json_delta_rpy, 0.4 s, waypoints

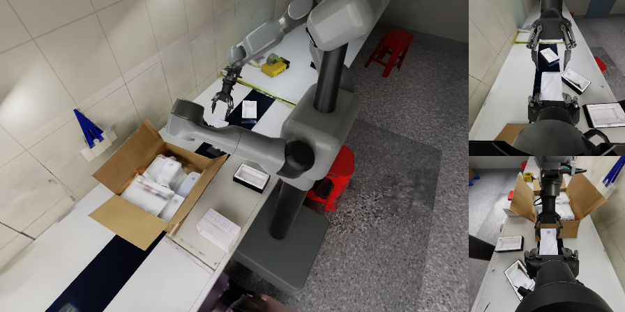R 499 -75 268, 0 55 -84, 100 0 0, 82. L 496 -14 207, -1 -60 -80, -100 1 0, 72. Camera -89 692 1163, 33 -51 -79, -84 -54 0

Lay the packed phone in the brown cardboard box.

{"right": {"position": {"x": -1.2, "y": -2.1, "z": -1.2}, "rotation": {"roll": 0.0, "pitch": 0.2, "yaw": -0.1}, "grip": 0.93}, "left": {"position": {"x": 10.6, "y": -2.8, "z": 6.0}, "rotation": {"roll": -1.9, "pitch": -0.7, "yaw": -1.0}, "grip": 0.65}}
